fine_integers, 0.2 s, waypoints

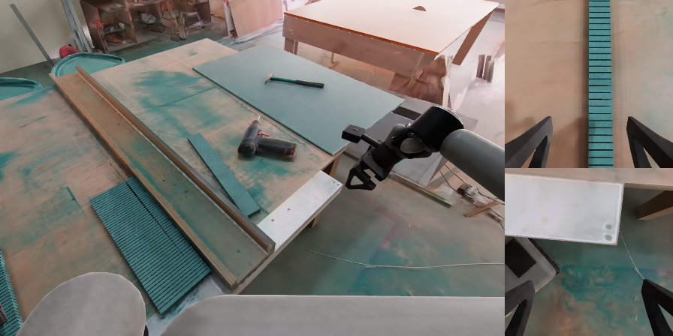R 516 -221 97, 23 29 -93, 77 -64 -1, 89. L 175 545 77, 41 41 -82, 71 -71 0, 62. Base. Camera 66 58 585, 70 0 -72, 1 -100 1
51579,-22132,9689,-26586,-12408,-5046,8926,17481,54479,7682,-25796,-10692,-8155,6151,0,0,0

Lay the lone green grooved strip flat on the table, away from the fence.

51579,-22132,9688,-26592,-12411,-5049,8926,17480,54479,7681,-25796,-10692,-8154,6125,708,227,-62
